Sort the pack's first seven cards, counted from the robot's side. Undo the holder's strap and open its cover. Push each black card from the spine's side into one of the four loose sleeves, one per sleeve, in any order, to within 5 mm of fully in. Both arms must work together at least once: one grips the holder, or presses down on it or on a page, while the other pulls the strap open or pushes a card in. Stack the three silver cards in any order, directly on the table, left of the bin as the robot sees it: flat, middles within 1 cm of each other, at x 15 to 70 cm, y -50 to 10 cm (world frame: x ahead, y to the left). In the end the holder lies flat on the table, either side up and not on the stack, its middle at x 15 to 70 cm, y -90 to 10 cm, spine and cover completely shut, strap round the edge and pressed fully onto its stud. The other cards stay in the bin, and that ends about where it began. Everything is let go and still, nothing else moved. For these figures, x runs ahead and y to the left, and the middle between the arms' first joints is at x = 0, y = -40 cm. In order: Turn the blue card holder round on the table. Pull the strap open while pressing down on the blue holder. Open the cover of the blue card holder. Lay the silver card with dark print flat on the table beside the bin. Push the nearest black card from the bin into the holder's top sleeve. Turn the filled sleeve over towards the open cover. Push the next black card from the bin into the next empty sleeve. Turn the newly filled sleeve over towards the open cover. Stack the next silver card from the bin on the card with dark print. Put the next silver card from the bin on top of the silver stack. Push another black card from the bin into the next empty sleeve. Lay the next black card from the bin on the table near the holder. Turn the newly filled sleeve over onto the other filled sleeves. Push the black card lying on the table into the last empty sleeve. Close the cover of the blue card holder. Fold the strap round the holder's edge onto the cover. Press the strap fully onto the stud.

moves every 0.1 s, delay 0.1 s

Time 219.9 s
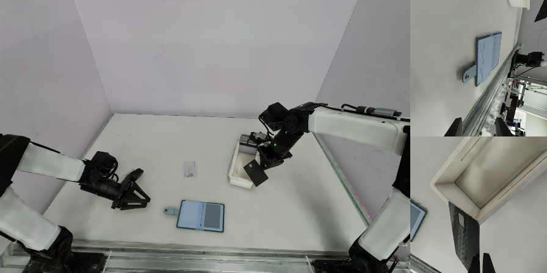C540 R552635361471595508589524538001 L455650342588547492547412496032

R488508457490521523499
R488514458490521523499
R489513471493515518499
R489519477494513515499
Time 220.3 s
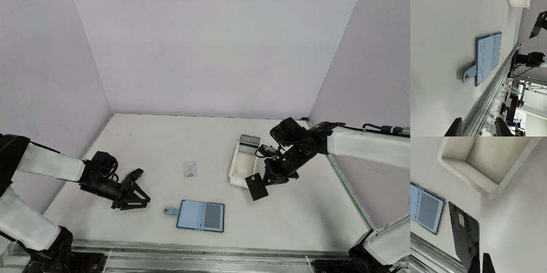C540 R551640349459591507590539521001 L455650342588547492547412496032

R488523483495512515499
R491535477494512515499
R492527481496509512499
R490519480497511515499
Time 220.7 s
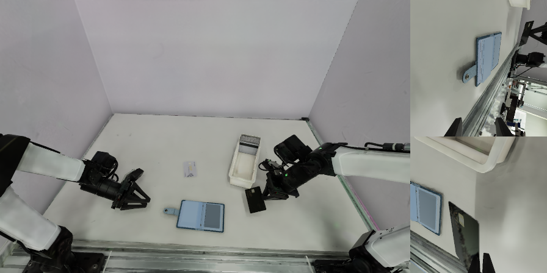C540 R551650342453588506588547507001 L455650342588547492547412496032

R487512481498512516499
R490513478497512516499
R491510477495511515499
R491505482496511515499
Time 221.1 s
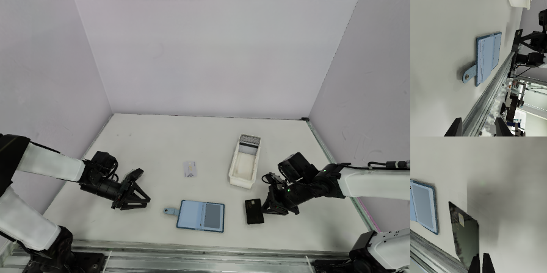C540 R549654336446584509584555497001 L455650342588547492547412496032

R492502483496510514499
R493500485497508512499
R494500487497507510499
R496502489497505509499
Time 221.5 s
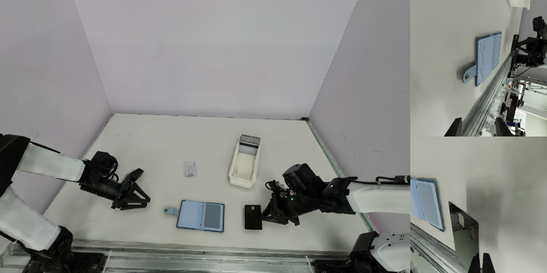C540 R548655332439578512578562489001 L455650342588547492547412496032

R498506491498503506499
R499509494498502505499
R499510495499500504499
R500510496
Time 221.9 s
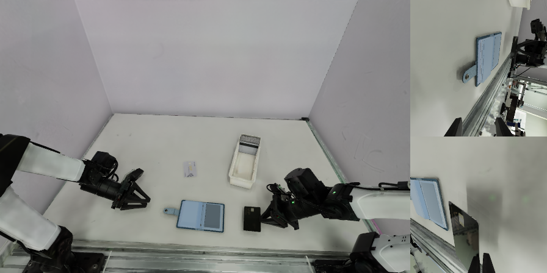C540 R547656331437576513575565485001 L455650342588547492547412496032

R501509495
R501507495
R501506494
R502507494
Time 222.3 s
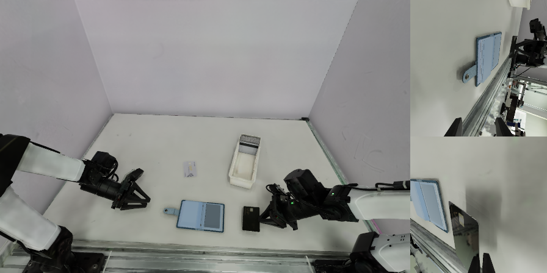C540 R547657331436575513574566485001 L455650342588547492547412496032

R502506494
R500503497
hold
hold
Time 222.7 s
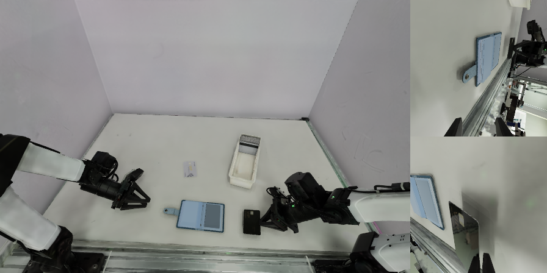C540 R547658330435575512573566486001 L455650342588547492547412496032

hold
R501504500
R502507499
R502509499
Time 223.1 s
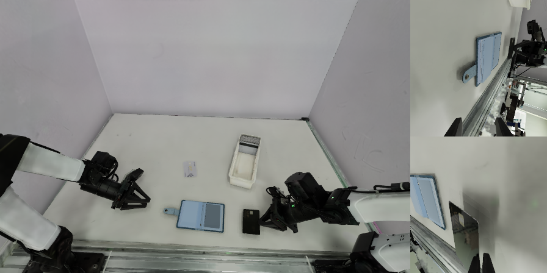C540 R547659330435575512573566486001 L455650342588547492547412496032

R501509500
R500508501
R499508502
R499504502501501500514
